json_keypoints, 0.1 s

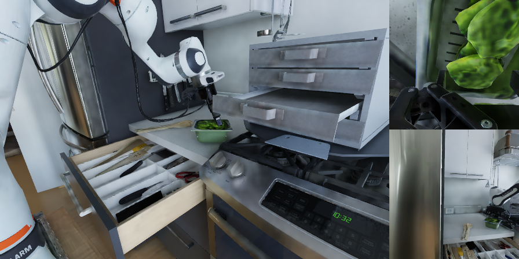R 705 11 76, 20 -21 -96, 68 74 -2, 81. Camera 60 -500 339, 66 67 -33, 69 -72 -7
{"arm": {"points": [681.2, 36.1, 190.6, 670.4, -26.6, 76.9, 739.0, 48.2, 74.5]}}

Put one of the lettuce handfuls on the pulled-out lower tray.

{"arm": {"points": [679.6, 35.9, 189.4, 670.6, -26.3, 75.1, 739.2, 49.4, 74.1]}}
